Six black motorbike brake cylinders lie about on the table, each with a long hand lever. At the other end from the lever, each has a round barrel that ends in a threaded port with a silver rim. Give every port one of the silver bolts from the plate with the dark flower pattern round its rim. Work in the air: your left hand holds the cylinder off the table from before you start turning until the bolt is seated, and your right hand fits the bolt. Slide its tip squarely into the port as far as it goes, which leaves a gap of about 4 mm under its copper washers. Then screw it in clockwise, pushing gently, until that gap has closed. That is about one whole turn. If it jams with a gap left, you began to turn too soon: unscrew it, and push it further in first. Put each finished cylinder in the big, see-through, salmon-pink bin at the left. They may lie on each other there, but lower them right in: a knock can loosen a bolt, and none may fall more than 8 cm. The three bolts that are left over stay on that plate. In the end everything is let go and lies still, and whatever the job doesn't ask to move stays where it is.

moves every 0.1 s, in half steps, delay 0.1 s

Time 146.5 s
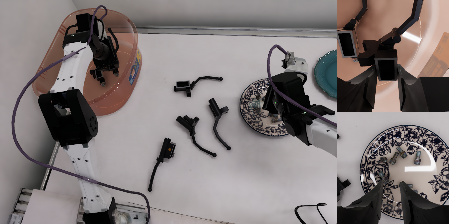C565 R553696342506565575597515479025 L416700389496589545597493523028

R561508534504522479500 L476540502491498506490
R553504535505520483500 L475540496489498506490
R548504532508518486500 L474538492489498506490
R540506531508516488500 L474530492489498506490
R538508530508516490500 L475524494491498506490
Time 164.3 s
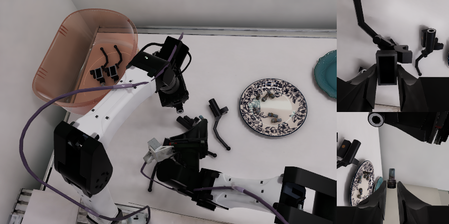C565 R494677319503517599498401517015 L477684339501594533597491524028

R454476494508494478490 L484454493506452501490
R455480498507496482490 L484456493507456503490
R460486501506498489490 L484462493507460503490
R464490504505500495490 L484466493505466505490
R469494506 L483468495505470505490
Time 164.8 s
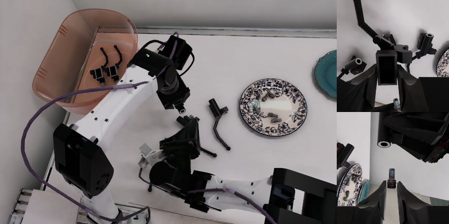C565 R489674320501515599485402515015 L477680336494595531589491545028

R471496507 L485468497507474505490
R474496511 L486472499505476505490
R476498513 L485476497505476505490
R478498512503500504490 L486476501505480505490
R481498507 L486480502505486505490
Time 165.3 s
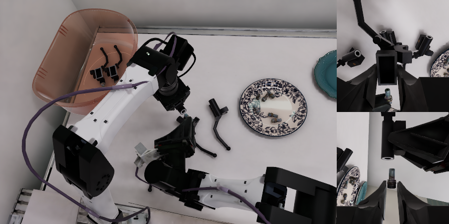C565 R486675321501514599484402514015 L477678335490595530583491556028

R485498505 L485484505505490507490
R485498505503500506490 L487486506507494507490
R485498505503500506490 L487486506507494507490
R487498504503500506490 L487486508507496507490
R489498504 L489486506505496505490
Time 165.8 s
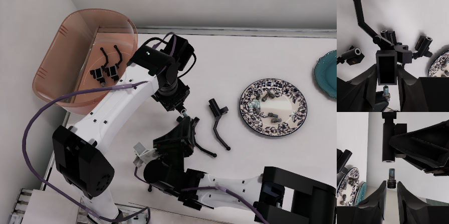C565 R484675321501513599484402513015 L477677334488595530581492558028

R494498501 L491488506505498503490
R496498501 L494492503
L496498499
hold
hold
